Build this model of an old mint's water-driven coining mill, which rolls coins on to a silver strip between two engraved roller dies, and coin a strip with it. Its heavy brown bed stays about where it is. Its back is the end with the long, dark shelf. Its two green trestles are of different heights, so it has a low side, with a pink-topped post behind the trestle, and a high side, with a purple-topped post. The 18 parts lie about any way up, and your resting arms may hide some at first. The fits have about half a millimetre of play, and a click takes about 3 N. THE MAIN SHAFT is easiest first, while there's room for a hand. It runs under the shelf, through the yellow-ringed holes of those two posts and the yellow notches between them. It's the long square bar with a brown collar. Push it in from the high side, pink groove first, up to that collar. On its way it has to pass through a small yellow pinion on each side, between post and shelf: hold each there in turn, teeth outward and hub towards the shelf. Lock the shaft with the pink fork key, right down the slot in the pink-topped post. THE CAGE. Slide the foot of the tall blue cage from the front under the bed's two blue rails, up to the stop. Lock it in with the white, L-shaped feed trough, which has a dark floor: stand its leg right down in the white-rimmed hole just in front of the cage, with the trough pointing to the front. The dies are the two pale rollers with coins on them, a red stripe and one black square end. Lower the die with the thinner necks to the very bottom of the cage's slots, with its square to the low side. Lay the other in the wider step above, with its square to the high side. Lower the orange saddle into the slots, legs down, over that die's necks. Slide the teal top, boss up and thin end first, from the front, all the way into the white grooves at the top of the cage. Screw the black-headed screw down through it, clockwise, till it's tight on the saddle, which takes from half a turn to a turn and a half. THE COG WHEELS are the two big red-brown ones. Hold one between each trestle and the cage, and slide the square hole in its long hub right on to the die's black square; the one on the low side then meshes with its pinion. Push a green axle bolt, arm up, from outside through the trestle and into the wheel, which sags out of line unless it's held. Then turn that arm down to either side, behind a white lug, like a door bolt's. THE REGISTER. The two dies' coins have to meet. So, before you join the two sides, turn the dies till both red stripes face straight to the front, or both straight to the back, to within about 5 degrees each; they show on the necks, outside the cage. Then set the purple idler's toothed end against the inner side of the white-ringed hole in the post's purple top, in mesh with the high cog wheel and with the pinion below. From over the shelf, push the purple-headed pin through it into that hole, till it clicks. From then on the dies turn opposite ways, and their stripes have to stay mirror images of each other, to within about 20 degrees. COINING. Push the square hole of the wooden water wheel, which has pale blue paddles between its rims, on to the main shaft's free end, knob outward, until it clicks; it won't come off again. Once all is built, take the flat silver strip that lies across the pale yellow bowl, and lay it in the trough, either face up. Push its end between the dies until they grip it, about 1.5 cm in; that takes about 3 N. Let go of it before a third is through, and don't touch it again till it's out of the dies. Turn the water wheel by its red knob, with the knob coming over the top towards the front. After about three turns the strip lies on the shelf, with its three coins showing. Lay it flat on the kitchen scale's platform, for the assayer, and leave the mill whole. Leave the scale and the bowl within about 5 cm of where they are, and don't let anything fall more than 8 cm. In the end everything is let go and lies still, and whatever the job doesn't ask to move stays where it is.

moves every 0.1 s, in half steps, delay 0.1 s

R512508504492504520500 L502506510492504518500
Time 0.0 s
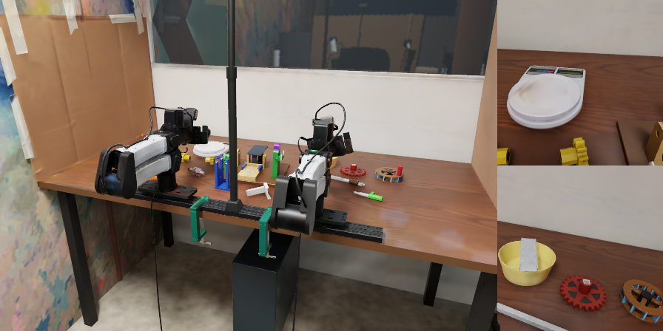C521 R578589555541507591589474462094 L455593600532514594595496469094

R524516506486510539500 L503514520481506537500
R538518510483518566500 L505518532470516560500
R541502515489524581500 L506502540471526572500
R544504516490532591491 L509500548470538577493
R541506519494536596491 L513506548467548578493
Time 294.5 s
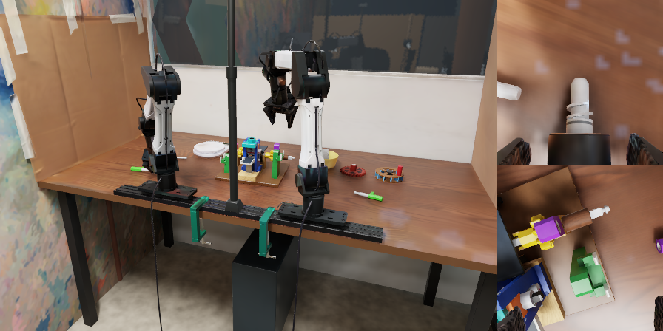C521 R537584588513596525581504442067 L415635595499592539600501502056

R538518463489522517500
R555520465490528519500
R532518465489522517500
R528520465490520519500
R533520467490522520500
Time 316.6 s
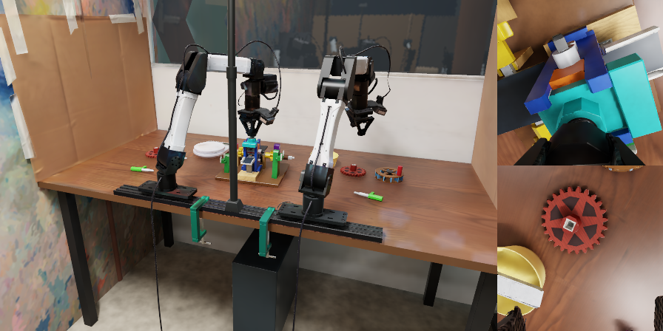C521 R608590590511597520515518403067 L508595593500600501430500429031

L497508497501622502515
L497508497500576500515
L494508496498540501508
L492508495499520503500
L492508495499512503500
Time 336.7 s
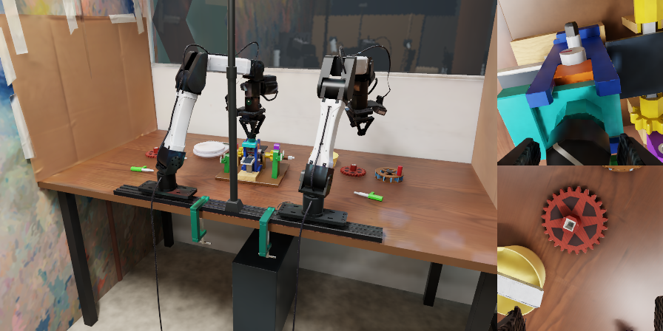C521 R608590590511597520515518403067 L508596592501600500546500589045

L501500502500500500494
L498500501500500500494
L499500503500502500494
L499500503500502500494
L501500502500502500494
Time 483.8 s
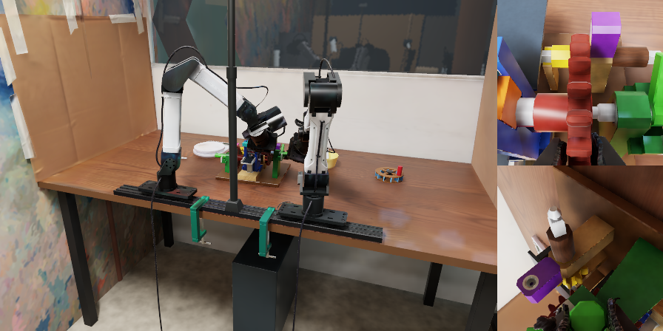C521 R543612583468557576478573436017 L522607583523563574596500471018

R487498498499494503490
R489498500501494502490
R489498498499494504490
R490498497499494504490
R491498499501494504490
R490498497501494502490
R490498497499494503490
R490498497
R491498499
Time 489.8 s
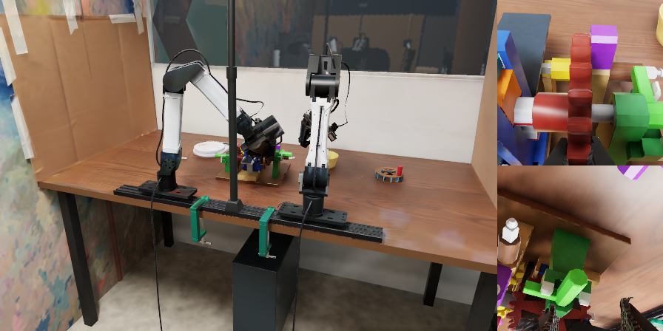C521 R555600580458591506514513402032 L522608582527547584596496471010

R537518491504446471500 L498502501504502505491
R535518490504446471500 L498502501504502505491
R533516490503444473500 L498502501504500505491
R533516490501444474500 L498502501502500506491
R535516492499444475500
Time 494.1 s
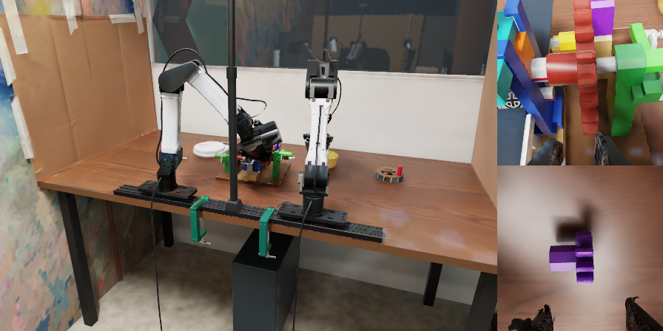C521 R567616575492598480592499461036 L517607573525550583594507467022

L409474514448490480500
L375506530429484487500
L364528536419472481500
L370536530413466472500
L379538525418458462500
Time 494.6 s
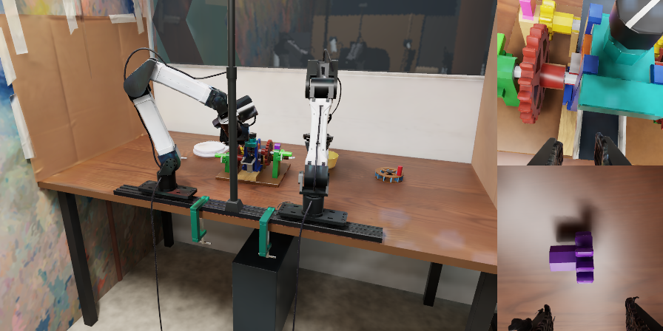C521 R567616575492598480592499461036 L494601580521573565598486484022

L389538521425452453500
L400534517438448446500
L407530514449444442500
L414524516462442437505
L418520519472440434505
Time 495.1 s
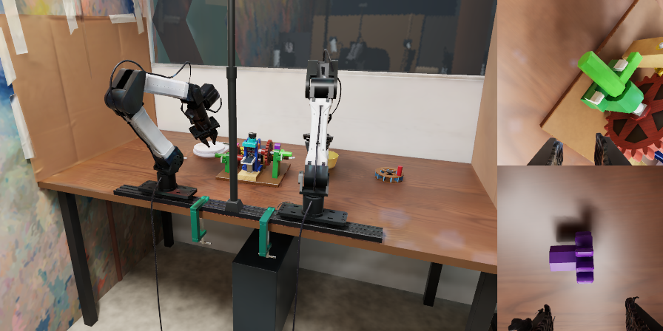C521 R567616575492598480592499461036 L466605591522587544581459541023

L418514525485438429500
L418508532496438429500
L412502534506438428500
L407498538515440429500
L400490536520444431506
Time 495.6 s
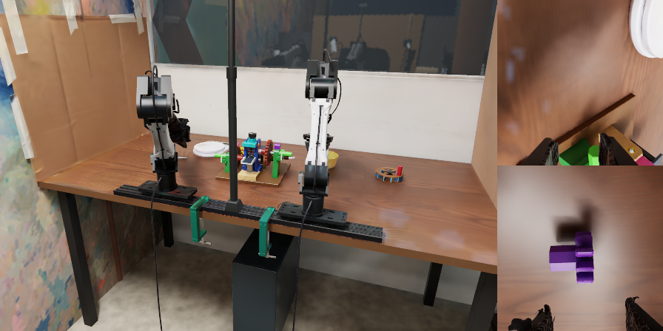C521 R567616575492598480592499461036 L440606601529577557526437573026

L397486533521448435506
L397470522518448443505
L398458513513448447500
L396426506498442458500
L390400501483436470500
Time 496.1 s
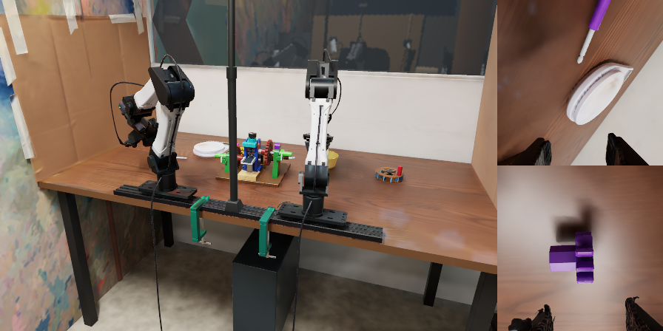C521 R567616575492598480592499461036 L414605606523564573468433568034

L407396495459440487506
L417410489438442499506
L438448505432466512500
L451478522433488520500
L470526551437518514500
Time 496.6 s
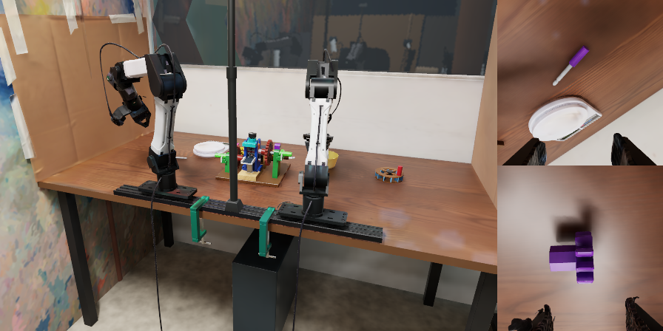C521 R567616575492598480592499461036 L400587606510585552442462572040

L479552578443540508500
L493576598456556497500
L502584606471564489500
L512588604484564480500
L519590606492564473500
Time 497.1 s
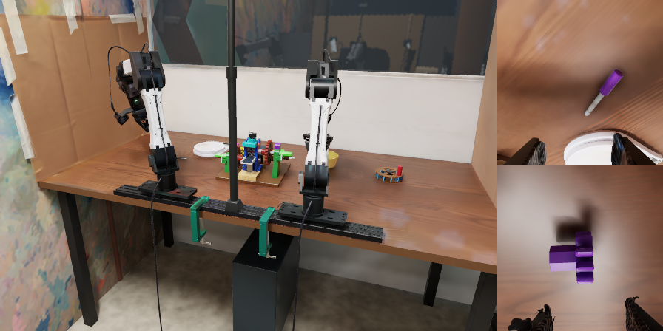C521 R567616575492598480592499461036 L399601624524596513465496594040

L529592598499558468500
L538596595505554466500
L542580568509542473500
L539566548511530479500
L527532527512518485500
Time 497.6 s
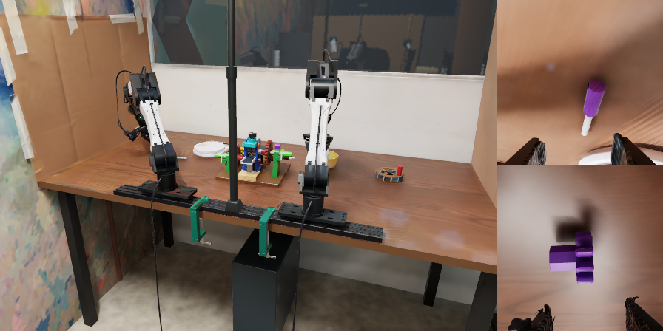C521 R567616575492598480592499461036 L404622641542590495497507600040

L514510521512510491500
L508500516511506494500
L505500513508504497500
L504500511508504497500
L504500511507504495500
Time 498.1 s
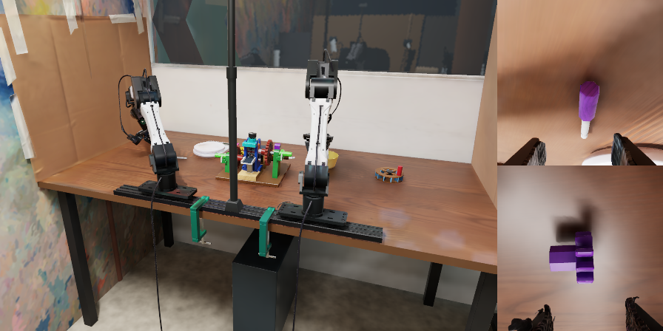C521 R567616575492598480592499461036 L406624642545589495501505600040

L505500509505504496500
L504502505
L503504501
L502504499
L502504499
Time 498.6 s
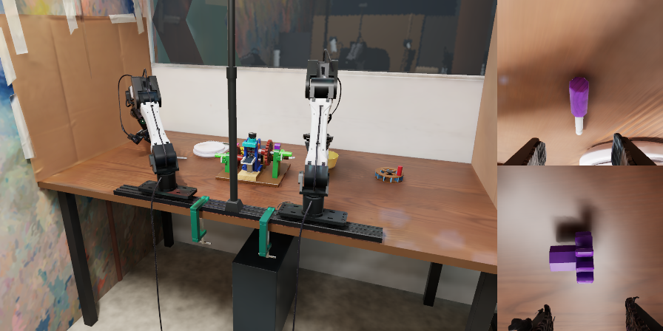C521 R567616575492598480592499461036 L406624643547588497503502600040

hold
hold
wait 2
R495520493 L510514498
R494538489 L522528496
R493542481496500501500 L529532487
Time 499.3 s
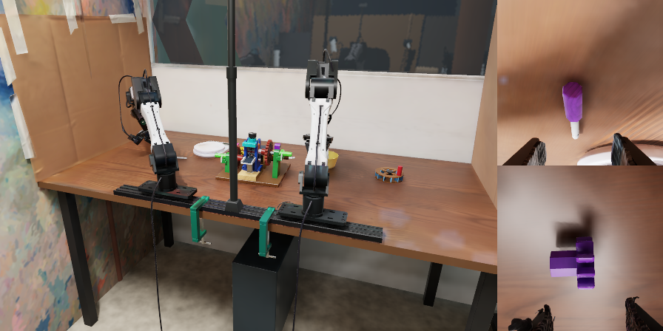C521 R567618575493598481592499461036 L406626645546589499504500600040

R494536483 L529524481493498498500
R493530488 L521516486496496499500
R494528489 L516510486496496499500
R494522489 L514504486496494499500
R493520492 L513502489496494499500
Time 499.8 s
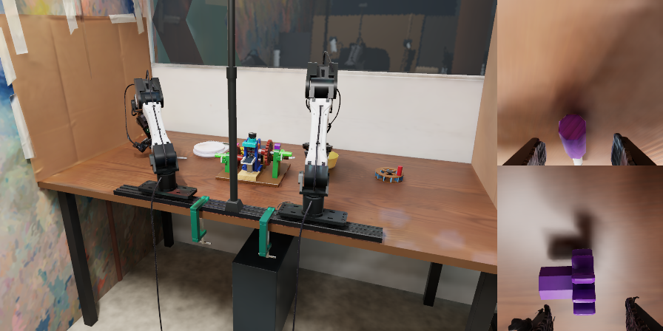C521 R567625573492598480592499461036 L411634644546588496506502600040

R494514494 L511496490
R494514496 L509496490
R495514498 L507502491
R495516498500500500500 L509504490498496501500
R494512496 L509502488
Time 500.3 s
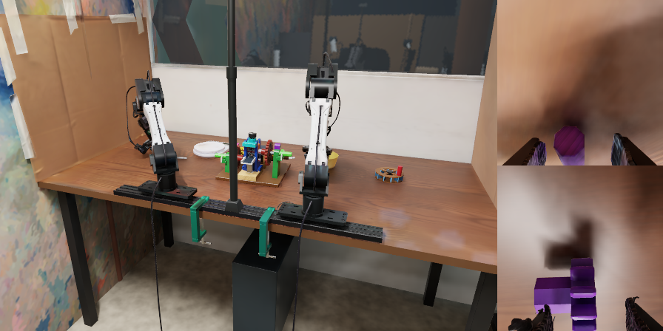C521 R567628573493598481592499461036 L412636644546589496505501600040

R494508494 L508498487497496499500
R494504496 L507496485496496499500
R495502498 L505496485496496499500
R495500498 L505496483494496500500
R495500498 L505496483494496500500
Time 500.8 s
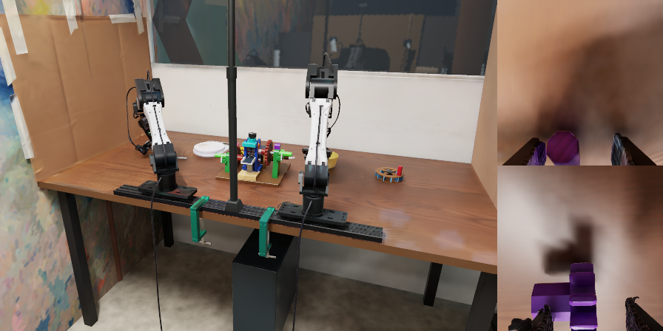C521 R567629572493598481592499461036 L413637645547588498505500600040

R495500498 L502496487494496502500
R496500499 L501496491
L498496494
L497496499
L496498499
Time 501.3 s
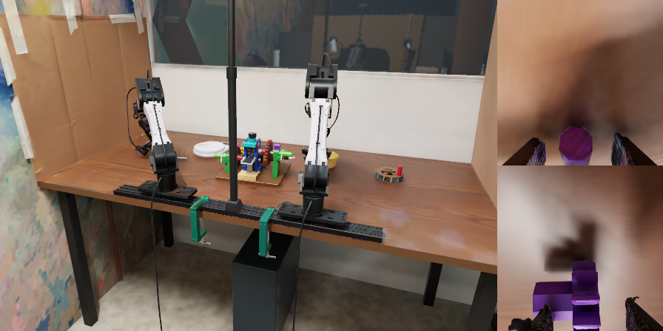C521 R566629572493598480592499462036 L414637643548588497503502600040

L496498499
L496498499
L498498501
L498498501
L498498501
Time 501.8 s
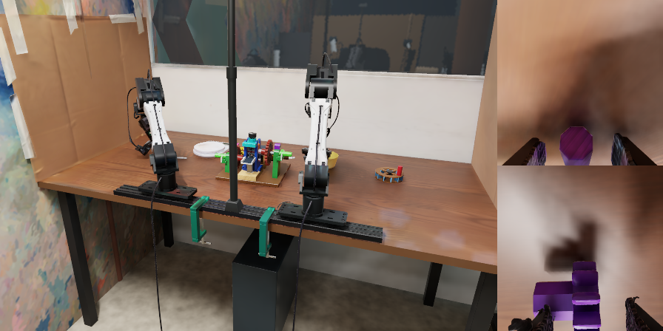C521 R566629572493598480592499461036 L413637643547588497503502600040

hold
hold
hold
R498500501500500500475 L498498501502500499471
R500500500500500500475 L498498501502500499471
R500500500500500500487 L501498502502500499487
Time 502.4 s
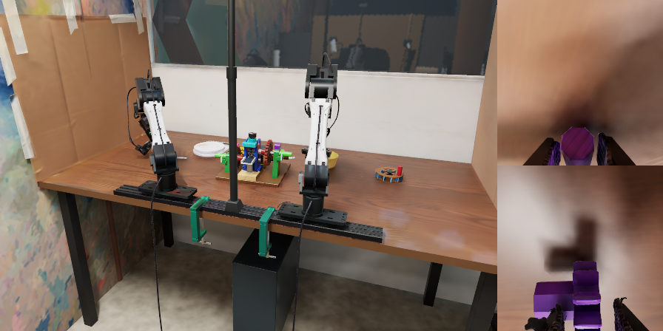C521 R566629572493598480592499461019 L413637643546589497503502600019

hold
hold
hold
R500500500500500500486 L501498502502500499486
L501498502500500500486
L500498500500500500487
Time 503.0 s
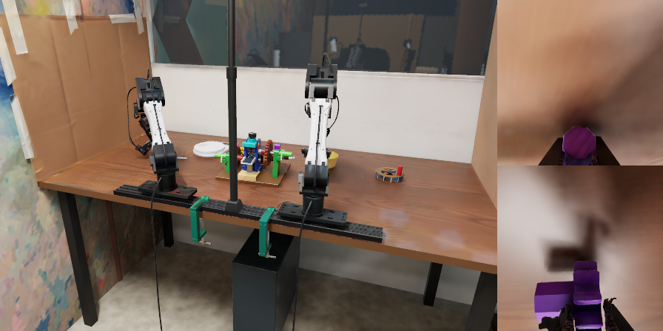C521 R566629572492598480592499461014 L413637643546589496503503600013

L499498503502500499487
L499498503502500499488
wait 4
R500470500 L503466501
R500442500 L504436499
R494400513514496493490 L522404496500500500490
R491366533533492486490 L537384502504500501490
R479342542549490478490 L575394490502500499490
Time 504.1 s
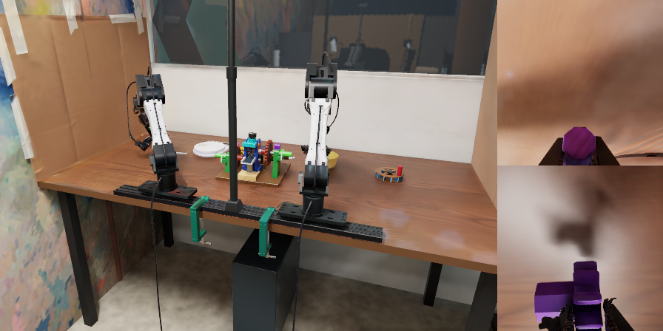C521 R564623570492597477593499462014 L415628640547588494503505600013

R473334544556488473490 L608414480497500499490
R469340539560492472490 L633438463488500496490
R469344537563494473490 L642456451480498492490
R467346539567500480490 L640464445476498494490
R468344546573506484490 L638462441476498494490
